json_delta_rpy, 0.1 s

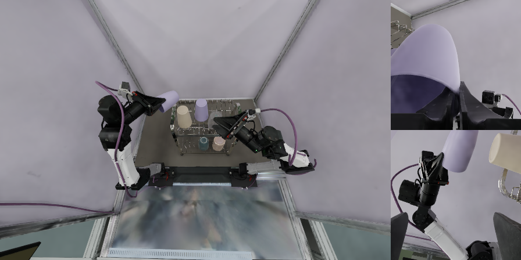R 114 -60 532, 69 71 13, 23 -4 -97, 91. L 213 179 571, 82 -57 -8, -15 -34 93, 5. Camera -165 14 960, 50 3 -87, 1 -100 -3

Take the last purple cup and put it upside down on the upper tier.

{"right": {"position": {"x": 2.4, "y": 0.5, "z": 0.2}, "rotation": {"roll": -0.6, "pitch": 1.7, "yaw": -2.4}, "grip": 1.00}, "left": {"position": {"x": -9.0, "y": -19.1, "z": -0.6}, "rotation": {"roll": -2.1, "pitch": 0.5, "yaw": -5.1}, "grip": 0.00}}
